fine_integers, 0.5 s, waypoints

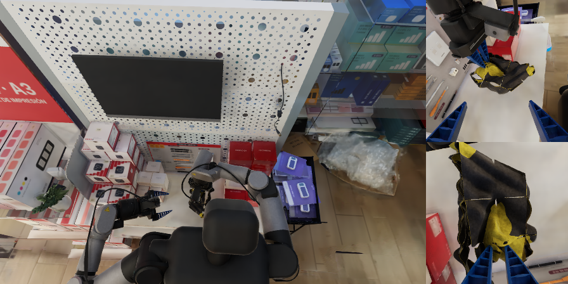R 358 102 152, -6 6 -100, 15 99 5, 14. L 250 244 248, 37 -79 -49, -93 -31 -22, 76. Camera -82 10 1336, 53 3 -85, 6 -100 0
35804,10229,15158,-2356,-30658,-789,1407,24965,24356,24761,18494,-15253,12675,7605

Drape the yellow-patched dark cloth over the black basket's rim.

35749,10164,16358,-2448,-30667,-873,0,24961,24353,24754,18484,-15258,12676,7678
